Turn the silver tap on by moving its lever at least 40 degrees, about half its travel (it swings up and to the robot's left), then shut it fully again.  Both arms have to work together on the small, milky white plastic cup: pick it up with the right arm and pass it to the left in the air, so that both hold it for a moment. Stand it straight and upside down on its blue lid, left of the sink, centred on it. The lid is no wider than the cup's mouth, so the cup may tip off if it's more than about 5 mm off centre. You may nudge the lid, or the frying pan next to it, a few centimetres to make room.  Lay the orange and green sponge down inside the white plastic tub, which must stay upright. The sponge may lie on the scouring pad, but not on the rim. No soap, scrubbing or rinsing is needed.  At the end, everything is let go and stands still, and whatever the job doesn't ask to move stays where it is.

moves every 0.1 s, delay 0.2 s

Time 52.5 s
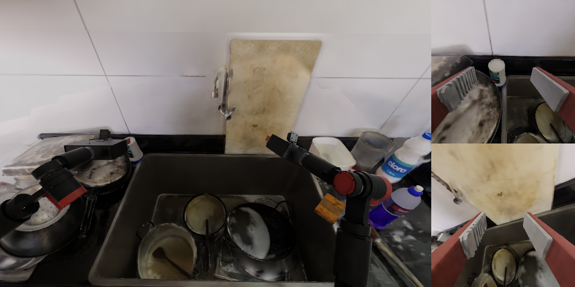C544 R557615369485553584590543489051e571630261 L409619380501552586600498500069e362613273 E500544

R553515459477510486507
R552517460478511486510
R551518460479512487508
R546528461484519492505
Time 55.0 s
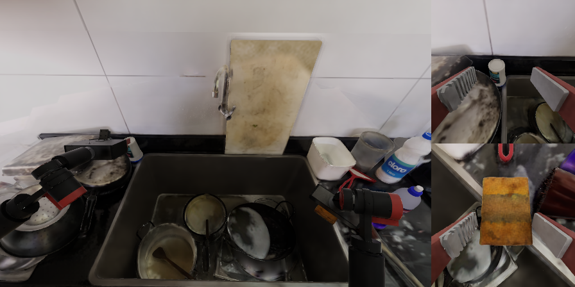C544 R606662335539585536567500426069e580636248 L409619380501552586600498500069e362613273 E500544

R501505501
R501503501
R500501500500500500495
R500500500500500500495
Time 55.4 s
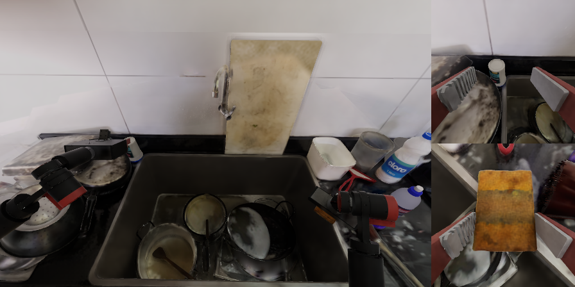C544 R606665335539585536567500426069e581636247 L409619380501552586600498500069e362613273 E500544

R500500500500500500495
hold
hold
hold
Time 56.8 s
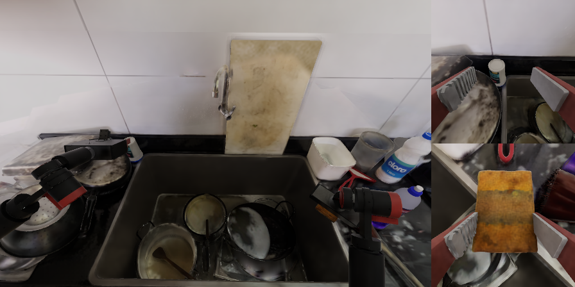C544 R607658336540585535567499426063e580634253 L409619380501552586600498500069e362613273 E500544

R504448512
R505454516500496500500
R507460519500493500500
R509470524500490501500
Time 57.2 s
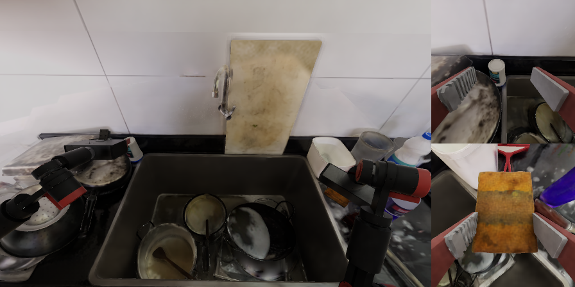C544 R608637341539585536569499428063e581629271 L409619380501552586600498500069e362613273 E500544

R510478529499487501500
R512487534499483501500
R514494538499481501500
R516501541499478501500
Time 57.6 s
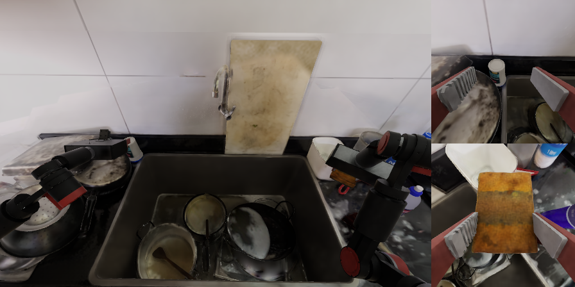C544 R612628353530586542582499443063e587622284 L409619380501552586600498500069e362613273 E500544

R516505543498476501500
R517507543498476501500
R517506544499476501500
R515505538499479501500
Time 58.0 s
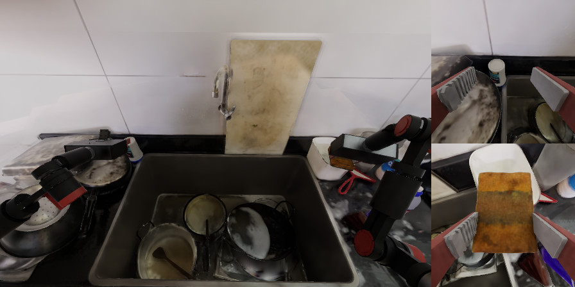C544 R618630371513588546597499475063e597616291 L409619380501552586600498500069e362613273 E500544

R512503532499483501500
R508502521499489500500
R506501513499493500500
R503500506500496500500
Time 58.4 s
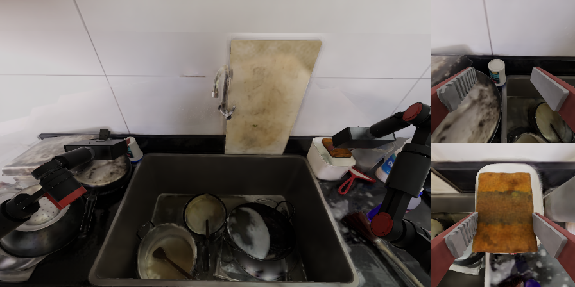C544 R623632384501588547600499500063e605610297 L409619380501552586600498500069e362613273 E500544

R501499502
hold
hold
hold
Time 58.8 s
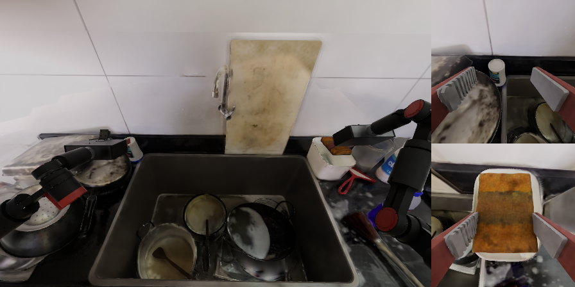C544 R623632386499589546600499504063e607609298 L409619380501552586600498500069e362613273 E500544

R501508500499502500500
R501516501498503501500
R501526501496502501500
R501532501495502500500
R500533500494501500500
R500530500494500500500
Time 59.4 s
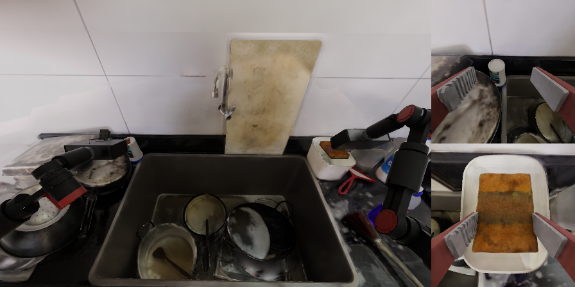C544 R624642386500591542600500500063e607610297 L409619380501552586600498500069e362613273 E500544

R500523500497500500500
R500518500
R500512499
R500508499
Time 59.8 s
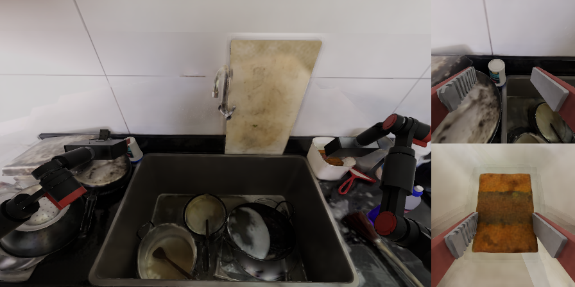C544 R625653386500593538600500500063e606610296 L409619380501552586600498500069e362613273 E500544

R500503500499500500506
R500500500499500500506
hold
hold
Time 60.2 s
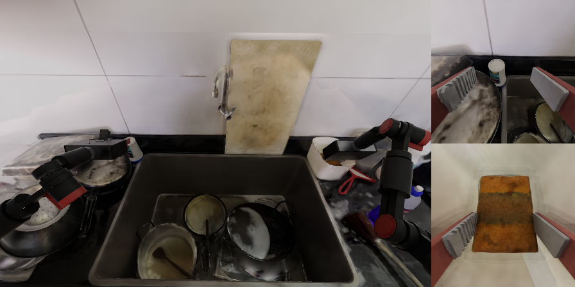C544 R624655386500593537600500500069e606611296 L409619380501552586600498500069e362613273 E500544

hold
hold
hold
hold
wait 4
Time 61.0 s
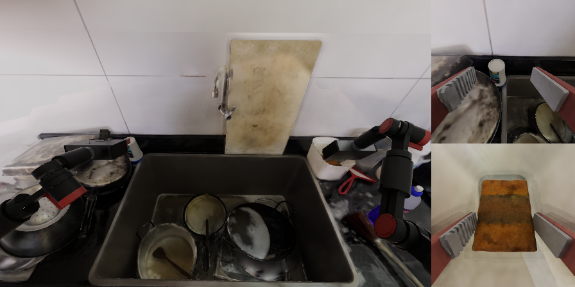C544 R624655386500593537600500500069e606611296 L409619380501552586600498500069e362613273 E500544

hold
hold
hold
hold
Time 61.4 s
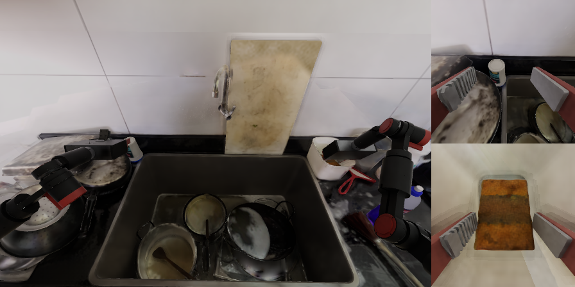C544 R624655386500593537600500500069e606611296 L409619380501552586600498500069e362613273 E500544

hold
hold
hold
hold
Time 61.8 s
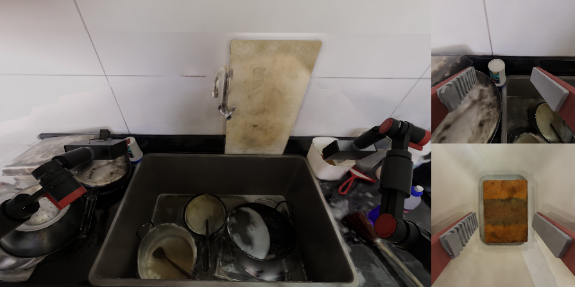C544 R624655386500593537600500500069e606611296 L409619380501552586600498500069e362613273 E500544

hold
R500494499
R499488498
R500475496
R500465494
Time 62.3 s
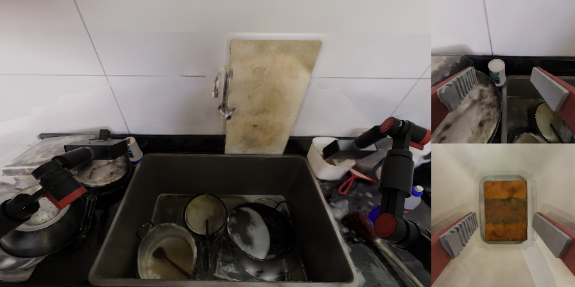C544 R624652386500593537600500500069e606610296 L409619380501552586600498500069e362613273 E500544

R499459489503500500500
R497457484506500500500
R495458477509500500500
R494458472512500499500
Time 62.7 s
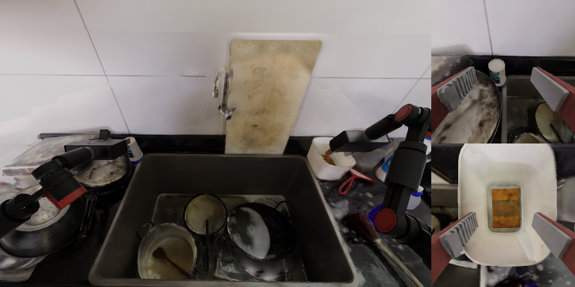C544 R623636381500591541600500500069e606610297 L409619380501552586600498500069e362613273 E500544

R496470478509500499500
R497482486506499500500
R498491493
R500498498
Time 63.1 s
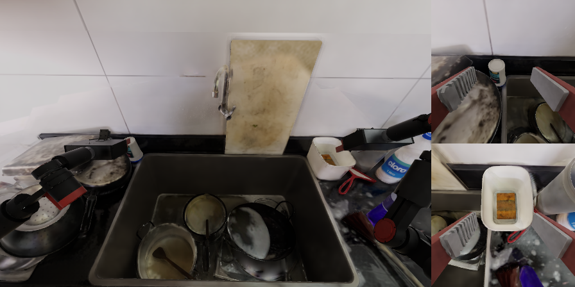C544 R622622372500585553600499500069e606613293 L409619380501552586600498500069e362613273 E500544

hold
hold
hold
hold
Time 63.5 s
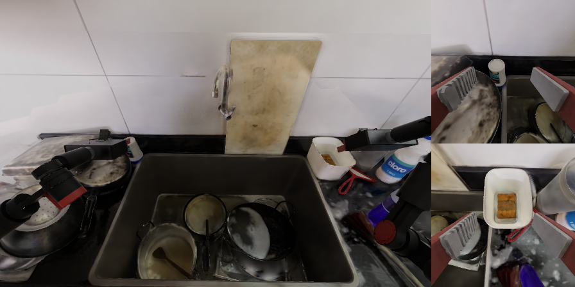C544 R622622372500585553600499501069e606614293 L409619380501552586600498500069e362613273 E500544

hold
hold
hold
hold
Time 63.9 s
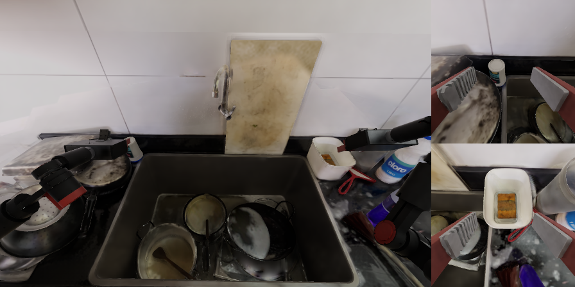C544 R622622372500585553600499501069e606614293 L409619380501552586600498500069e362613273 E500544

hold
hold
hold
hold
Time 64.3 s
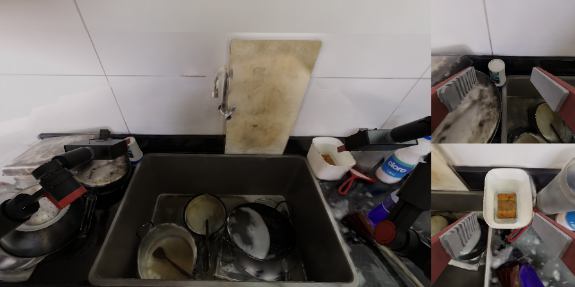C544 R622622372500585553600499501069e606614293 L409619380501552586600498500069e362613273 E500544

done
